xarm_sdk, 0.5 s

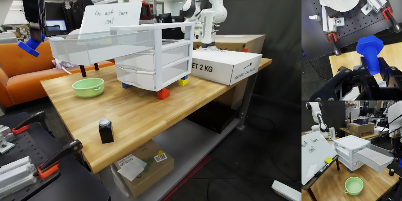R 244 6 299, -30 -5 -95, 40 90 -17, 22. Camera 89 -474 315, 69 55 -46, 60 -80 -5
arm.set_servo_cartesian([244.0, 6.5, 299.2, -170.0, -14.4, 153.5])
arm.set_gripper_position(228)

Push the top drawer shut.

arm.set_servo_cartesian([235.8, 20.3, 278.0, -173.1, -18.6, 156.0])
arm.set_gripper_position(2)
